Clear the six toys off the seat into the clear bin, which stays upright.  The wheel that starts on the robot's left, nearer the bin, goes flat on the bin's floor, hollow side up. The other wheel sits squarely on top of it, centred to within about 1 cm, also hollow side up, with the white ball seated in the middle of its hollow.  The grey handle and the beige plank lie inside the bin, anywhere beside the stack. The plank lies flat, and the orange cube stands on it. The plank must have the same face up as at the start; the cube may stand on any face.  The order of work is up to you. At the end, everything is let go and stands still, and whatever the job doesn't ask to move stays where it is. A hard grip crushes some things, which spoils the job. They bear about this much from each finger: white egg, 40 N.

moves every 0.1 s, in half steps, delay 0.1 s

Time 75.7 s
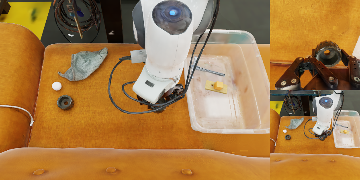C564 R523637304503600492600497509061e506476358

R572350526503540507490
R571374527504538505490
R565400528502536504490
R563430525502532504490
R564452520502532504490
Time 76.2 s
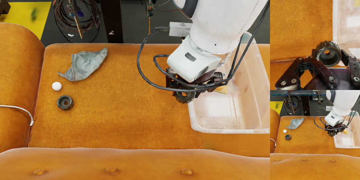C564 R541617305500600493599499487061e520460370

R566466517502530504490
R574482510501528503490
R580496504501528503490
R580510500501528503490
R576532496498526503490
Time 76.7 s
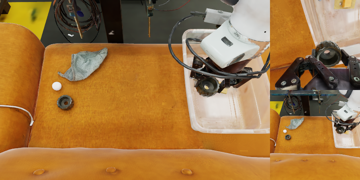C564 R556613308497600494595501470061e530459378

R568548494498526503490
R556556493498522503490
R538548490499518502490
R530542489499514502490
R524536487499514502490
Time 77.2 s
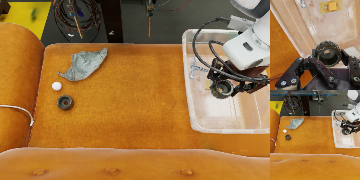C564 R569620309495600495591502458061e537469381

R520530489499512502490
R516522491500510500490
R512518494500508500490
R509514494500506500490
R509512494500506500490
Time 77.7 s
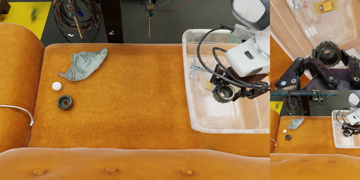C564 R573626308495600495589502454061e539476381

R509512497500506500490
R507508497499506502490
R506508499499506502490
R506506499
R502504497
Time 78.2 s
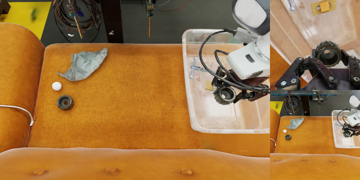C564 R575629308495600495588502452061e540480381

hold
R495498497
R495496497
R496494499
R497494501
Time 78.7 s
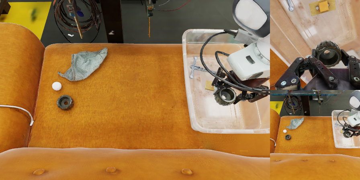C564 R575630308494600495587502451061e540481381

R499496502
R498498503
hold
R496498502
R496498502
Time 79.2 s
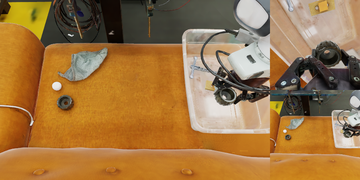C564 R575629308494600494587502450061e541481382

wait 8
R500498500
hold
R500518500
R501538498
R501568498
R504596498
R507614493
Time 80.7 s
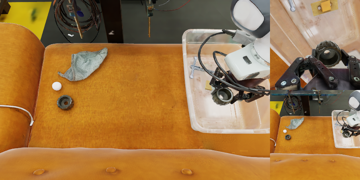C564 R574632309493600495587504451061e541483382

R511620488
R514618483496502495490
R516606480497504493490
R519596479497506493490
R518582481497506493490
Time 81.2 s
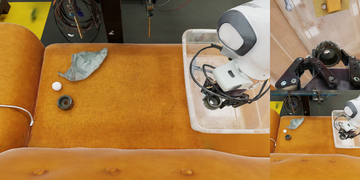C564 R573649310492600496588505452061e540498381

R516570484499506494490
R514556487499504494490
R512546489
R511536491
R510528492
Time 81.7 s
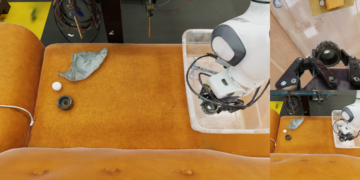C564 R574657309494600494588503452061e537508381

R508522496
R507520497
R506520499e478522487
R505518496e479520485
R505512493500502500522
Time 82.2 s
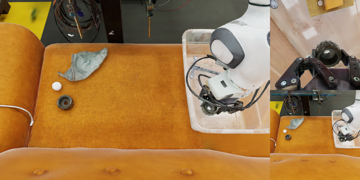C564 R574659309494600495587503451061e535511381

R503504492498502499522
R505500496498500499522
R508498503500500500512
R504494505
R501492503
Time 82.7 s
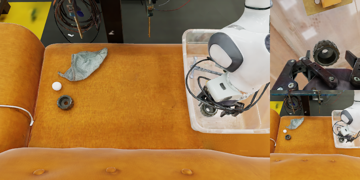C564 R575660307495600495587502450083e533513379

R496466502
R496440502
R495394504
R490356508
R484326516e527298492
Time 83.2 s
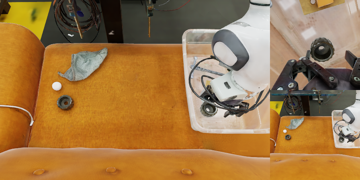C564 R577655305496600494586501449083e534508379

R478360524e519330496
R472354534502496504500
R449366538
R432366538
R409390537
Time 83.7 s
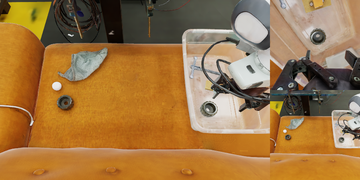C564 R577631304495600494586501449083e536485377

R390412536
R381434534
R375454533
R376464531
R385468529
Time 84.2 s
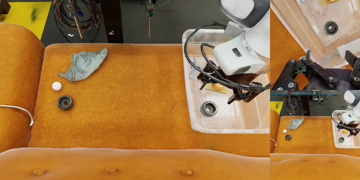C564 R561621306493600495586503448083e533469376

R387472529
R391474527499494497500
R394476526499494497500
R394480526499494497500
R394482526
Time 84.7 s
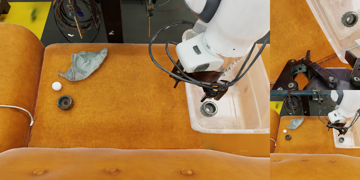C564 R541621307493600495586504449083e525463372

R395484525
R396486523
R396488523
R398490521
R398492521
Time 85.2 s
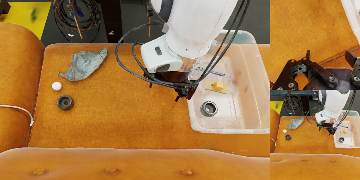C564 R523623308493600496586504449083e516462366

R398494521
R400496521
R400500518
R400504518
R401508516
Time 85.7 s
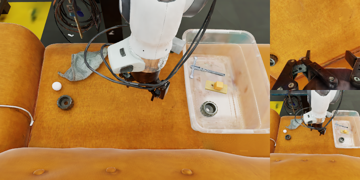C564 R505625310494600496586503449083e505462361

R400512518496496499504
R400516518
R403518518497494501500
R401518516497494501500
R402518515497494501500
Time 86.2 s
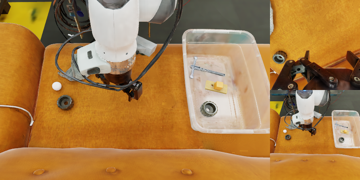C564 R487629311494600496586503448087e493464357

R403518513496494499500
R404520511496494499500
R404522509496494499500
R405522507496494499500
R405524507496494499500
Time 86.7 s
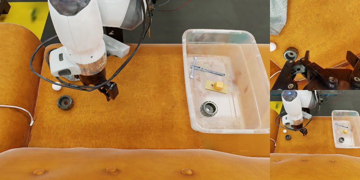C564 R470634313494600496586503448087e480468354

R403524506496494499500
R406524505497494501500
R406524505497496501500
R409524505497496501500
R418524506497494501500
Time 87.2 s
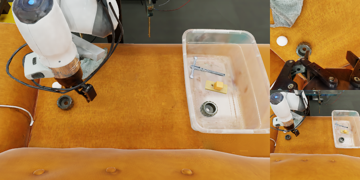C564 R452639314495600496586503448087e467473354

R438518505497494501500
R448514505497494501500
R457512506497494501500
R462508505497494501500
R469506506497494501500
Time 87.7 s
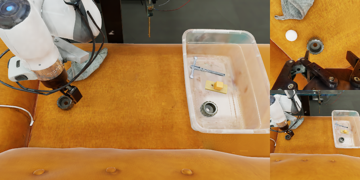C564 R441643314495600495586502448087e458477355

R473504508
R475502507
R477502508
R477502508
R483500507
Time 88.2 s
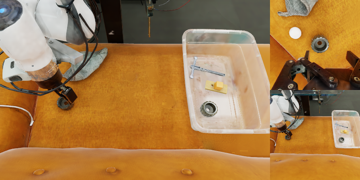C564 R436644314495600495586502448087e455479356

R483500507
R482500509
R486500510
R489498509
R493498510
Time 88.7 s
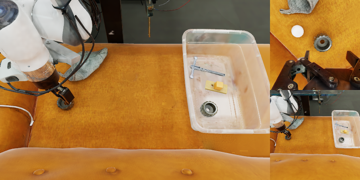C564 R434645314494600494586502448087e453480356

R496496509
R496496509
R495496511
R495496511
R496496509
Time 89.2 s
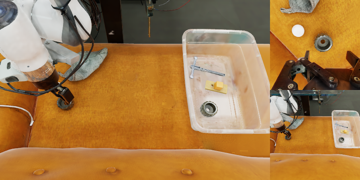C564 R433645314495600494586502450087e453480356

R500496507
R502496504
R502494501
R503494499
R500494500
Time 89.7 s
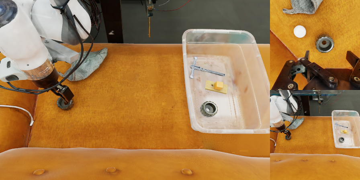C564 R433645315495600494587502451087e452480356

R500494500
R500494500
R500494500
R500496500
hold
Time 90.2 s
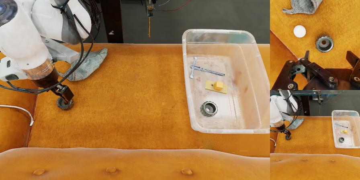C564 R433645315495600494587502450087e452480356

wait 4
R501512503
R503524507
R501548506
R501572503
R496586495
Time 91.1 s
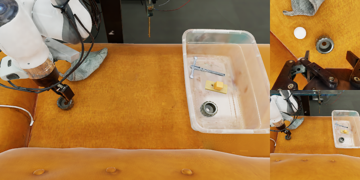C564 R434646316495600495587502450087e452481356

R494592488
R493584483
R491576482
R491560482
R493550483
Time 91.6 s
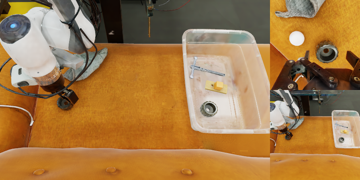C564 R434656317495600495587502451087e452491356

R495538487500500500495
R495530489500500500495
R496524492500500500491
R496522495500500500495
R497522498502500501491
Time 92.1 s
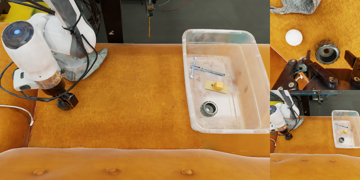C564 R433659315494600494587502451079e452495356

R497522498503500499495
R498520499503500499491
R498516499500500500495
R498508499500500500476
R498504499500500500480
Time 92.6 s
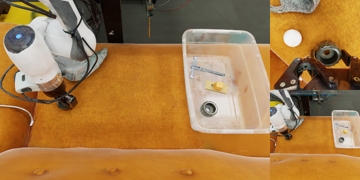C564 R433662315495600495587502451065e452497357

R498500499500500500483
R498500499500500500485
R499494502500500500485
R501490503500500500485
R504464505
R510438507
R539402507
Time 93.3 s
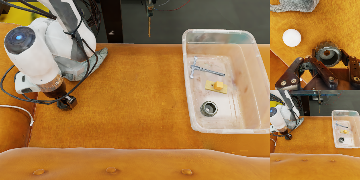C564 R433662314495600495587502451061e453496356

R568370508
R599352508
R586378513
R595376517
R598376520502506501490
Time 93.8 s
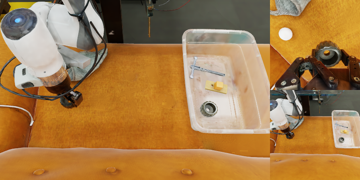C564 R444647312495600494588501453061e459482354

R607366518501506503490
R612364517501506503490
R614366518501506503490
R602380522501506503490
R588396524503506502490
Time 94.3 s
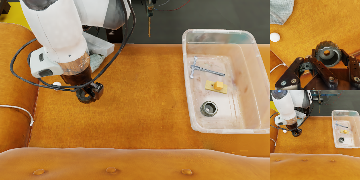C564 R465629310496600493588500453061e474465355

R578410525503506502490
R574420523503506502490
R572426519502506504490
R578432518502506504490
R582436515502506504490
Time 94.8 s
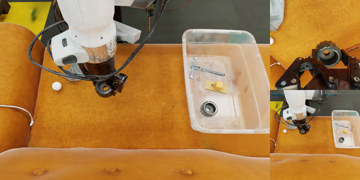C564 R482618310496600494588501453061e486454360

R583440514501506503490
R583446514501506503490
R583450514501506503490
R581454513501506503490
R584460509501506503490
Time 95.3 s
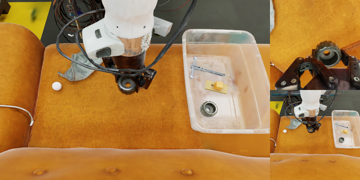C564 R499612310496600494588501453061e498449364

R586466506501506503490
R587470502501506503490
R588476500501506503490
R589480498499508502490
R587484497499508502490
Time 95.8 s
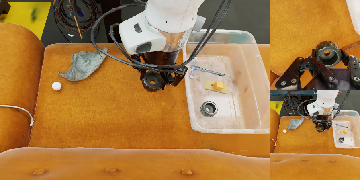C564 R517609310495600495588502453061e509448369

R587492497499506502490
R587498494501506503490
R585504493499506504490
R586510492498506503490
R587516490498506503490
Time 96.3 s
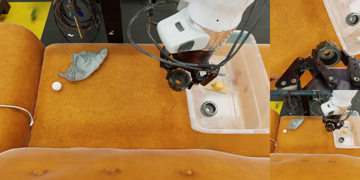C564 R535608310496600495588501453061e518450373

R585518491498506503490
R584526488498506503490
R584530488498506503490
R582534487498506503490
R582542487498506503490
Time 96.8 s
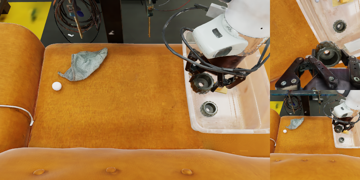C564 R552612310496600495588501453061e526457376

R578546486498506503490
R569546485498506503490
R551536487498506503490
R542532485498506503490
R534526487498506503490
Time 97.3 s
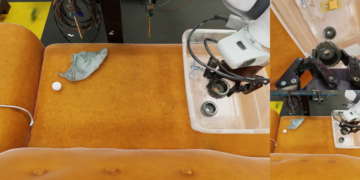C564 R566620309496600496588502453061e532467377

R531520487498506503490
R522514489496506502490
R520512492496506502490
R516510494498506503490
R515508493498506503490
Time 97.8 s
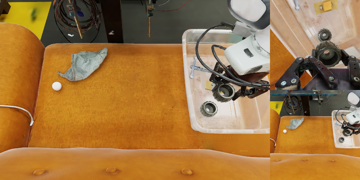C564 R572624308496600495588502453061e534472377

R515508493498506503490
R509504494498506503490
R508504496498506503490
R509504497498506503490
R507502497498506503490
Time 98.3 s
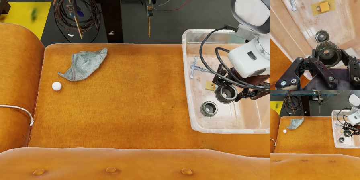C564 R574625308496600496588502452061e535475377

R502500497498504503490
R499498497498504503490
R498496496498506503490
R497496498498506503490
R497496498498506503490
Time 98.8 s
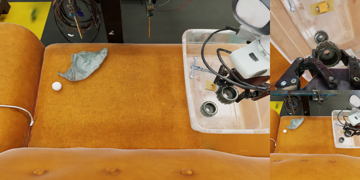C564 R575626308496600495588502452061e536476377

R498496499
hold
hold
hold
hold
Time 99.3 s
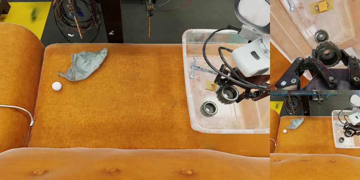C564 R575626307494600495587502450061e537477378

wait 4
R496518502
R492538504
R492566504
R496586499
R502596494
R507598490
